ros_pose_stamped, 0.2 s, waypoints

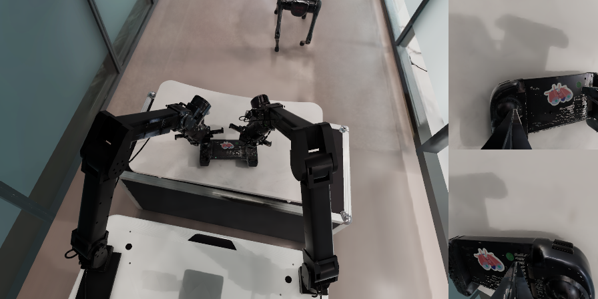R 443 -76 39, 5 42 -90, -12 -90 -43, 0. L 427 50 65, 28 -26 -92, 6 -96 28, 0. Camera -91 -45 904, 50 3 -86, 10 -100 3
right_pose: {position: {x: 0.4427, y: -0.0763, z: 0.0392}, orientation: {x: -0.974, y: 0.063, z: -0.014, w: 0.218}}
right_gripper: {position: 0.0000}
left_pose: {position: {x: 0.4271, y: 0.0504, z: 0.0652}, orientation: {x: 0.980, y: 0.047, z: 0.138, w: 0.137}}
left_gripper: {position: 0.0000}

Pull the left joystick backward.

right_pose: {position: {x: 0.4366, y: -0.0763, z: 0.0293}, orientation: {x: -0.976, y: 0.064, z: -0.001, w: 0.209}}
left_pose: {position: {x: 0.4247, y: 0.0520, z: 0.0630}, orientation: {x: 0.981, y: 0.047, z: 0.133, w: 0.133}}
